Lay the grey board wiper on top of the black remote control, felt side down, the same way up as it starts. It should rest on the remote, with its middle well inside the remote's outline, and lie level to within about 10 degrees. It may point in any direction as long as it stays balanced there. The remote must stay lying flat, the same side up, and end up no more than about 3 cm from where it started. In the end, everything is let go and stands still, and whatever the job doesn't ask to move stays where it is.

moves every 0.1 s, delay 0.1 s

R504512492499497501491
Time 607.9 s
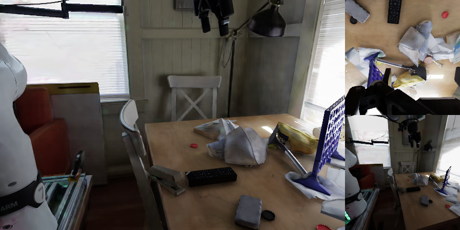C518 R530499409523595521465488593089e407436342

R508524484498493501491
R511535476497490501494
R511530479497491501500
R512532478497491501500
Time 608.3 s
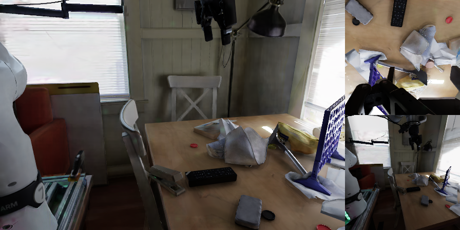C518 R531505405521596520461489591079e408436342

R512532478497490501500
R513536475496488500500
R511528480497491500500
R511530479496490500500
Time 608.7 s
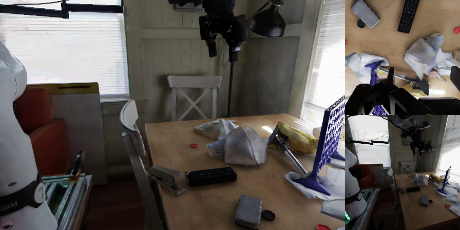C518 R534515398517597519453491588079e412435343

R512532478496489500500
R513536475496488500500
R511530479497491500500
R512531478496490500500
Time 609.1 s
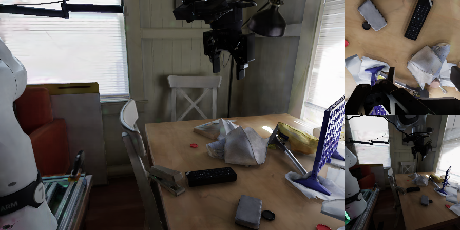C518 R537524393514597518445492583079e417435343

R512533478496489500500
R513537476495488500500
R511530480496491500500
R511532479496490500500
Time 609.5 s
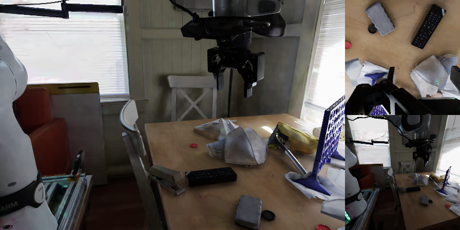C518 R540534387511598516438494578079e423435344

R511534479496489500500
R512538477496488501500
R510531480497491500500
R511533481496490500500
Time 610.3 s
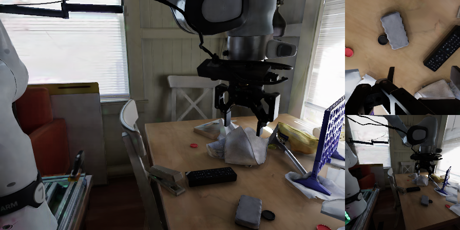C518 R544555377506599511425497566079e436436347

R511536483496489500500
R513540482496488500500
R512532485496491500500
R511535485496490501500
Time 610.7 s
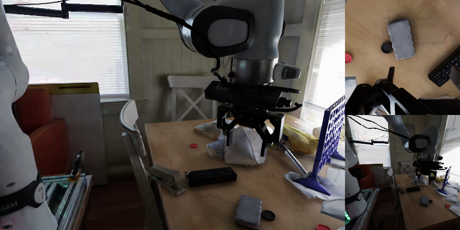C518 R546566372503600508419498559079e444439349

R512537486496489501500
R513539486496488500500
R513533488497490500500
R512530490497491500500
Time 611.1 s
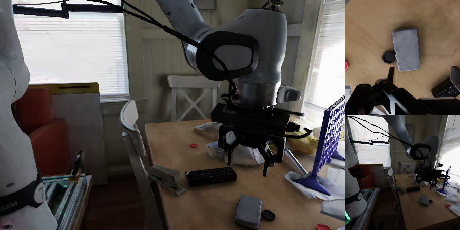C518 R547577369501600505414499551079e452441351

R511526492497492500500
R510522494497493500500
R509519495497494500500
R509516495498494500500
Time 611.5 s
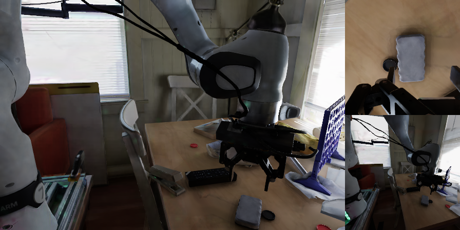C518 R547586367500600503411499546079e458445352

R509513496498495500500
R508511496499495499500
R508509496499495499500
R508509496499496499500
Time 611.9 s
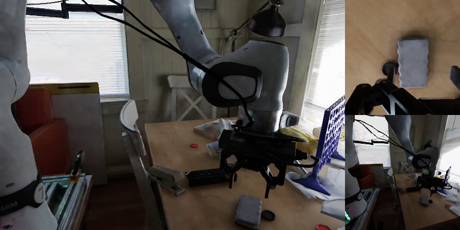C518 R548590367499600501410499543079e462447353

R507509496499496500500
R507506497499496500500
R507504497499497499500
R507501498
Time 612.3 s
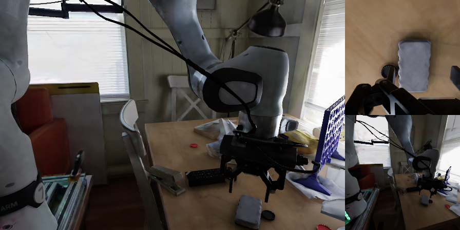C518 R548593367499600501409499541079e463448354

R507500498
R506499498
R506499498
R505499498
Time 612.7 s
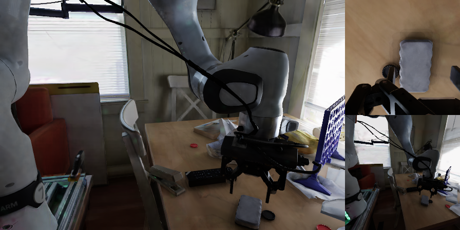C518 R549593367499600500408499540079e464448354

R504500498
R502500499
hold
hold
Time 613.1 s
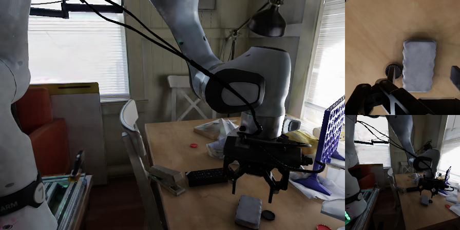C518 R550593366500600500408500539079e464448354

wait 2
R499511500
R498521499
R497527498500501501500
R496523499
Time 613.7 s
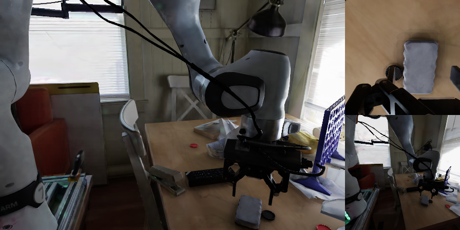C518 R550595366500600500408500539079e466449354

R497521500
R500516501
R501514502
R501512502
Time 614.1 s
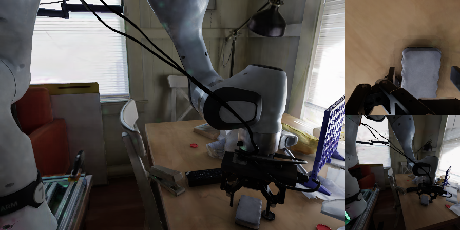C518 R549602365499600499408500539079e470452355

R501511502
R501510502
R501510502
R500510502
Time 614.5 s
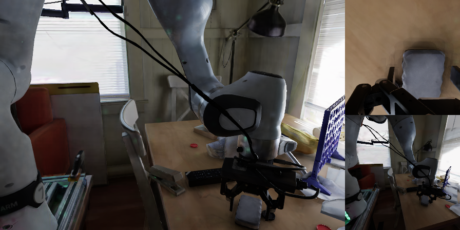C518 R549605365499600499408500539079e472454355

R500507502
R500505502
R500502502
R500500502
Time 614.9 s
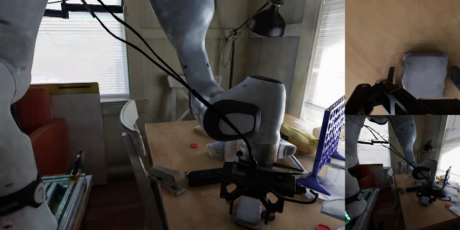C518 R549607365499600499408500539079e473455355

R500500502
R500499502
R500500502
hold
hold
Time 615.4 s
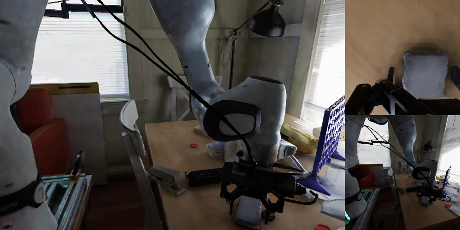C518 R549607365499600500408500540079e473455355

hold
R500500500500501500460
R500500500500501500460
R500500500500501500460
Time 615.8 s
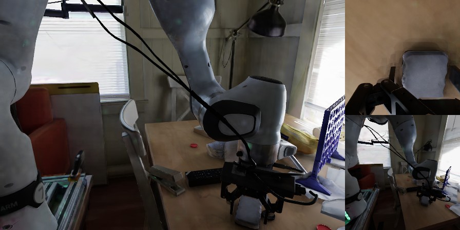C518 R549607365499600500408499540067e473455355

R500500500500500500460
R500500500500500500460
R499500500500500500460
R499500500500500500460
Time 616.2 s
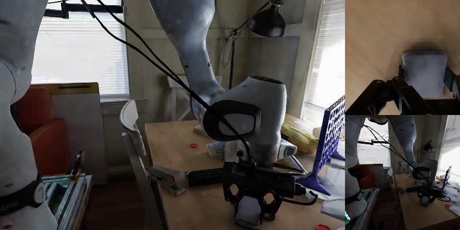C518 R549607365499600500408499540055e473455355

R499500500500500500460
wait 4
R499487500
R499475501
R494459510
R487446519
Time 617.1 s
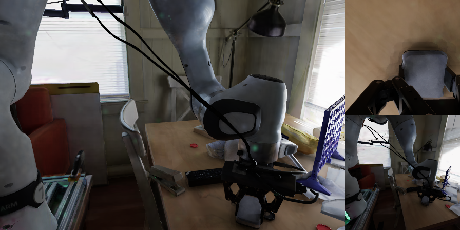C518 R550605366500600501408500540055e471454355

R478450530
R470460537
R468473536
R466483536498502501490
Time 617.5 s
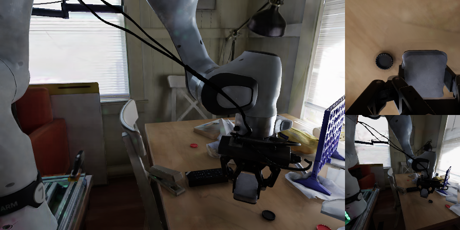C518 R548594375501600502408500539055e465449356

R467489535497502501490
R470491531497502501490
R472492533497502501490
R474493532
